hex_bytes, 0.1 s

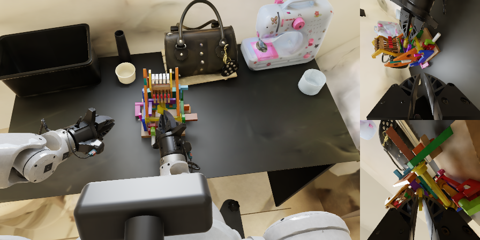R -55 738 465, -17 -2 98, -62 78 -9, 7. L -212 720 420, 50 54 67, -29 84 -46, 18. Camera 856, 0 86 51, 100 0 0

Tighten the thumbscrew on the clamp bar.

8008008007FC7F780BFFF800800800800800800CD1
